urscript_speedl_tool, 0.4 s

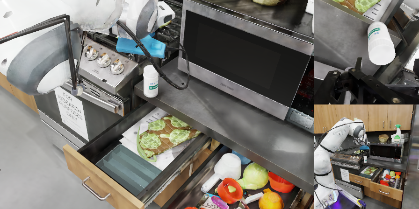R -17 596 892, 6 96 29, -97 -1 24, 81. Camera 746, 1 66 75, 100 -2 0

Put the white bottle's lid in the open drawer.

speedl(in_tool([0.005, 0.000, 0.080, 0.01, 0.00, 0.00]), a=5)
rq_move(20)
